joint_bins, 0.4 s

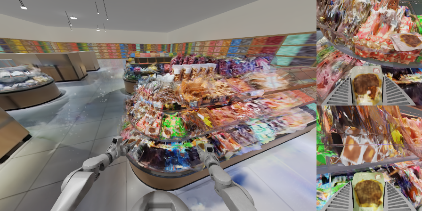R joints -85 -17 -1 -117 11 -22 -19, 482 -344 875, 85 -22 -48, -13 -97 20, 66. L joints 81 17 -9 -122 -13 35 -17, 504 241 904, 80 -25 -54, -26 -96 6, 64. Base. Camera 53 25 1551, 84 -1 -55, 0 -100 1

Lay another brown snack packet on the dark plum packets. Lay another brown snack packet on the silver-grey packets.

133 128 127 148 126 143 131 136 120 128 131 149 128 115 125 134 128 128 128
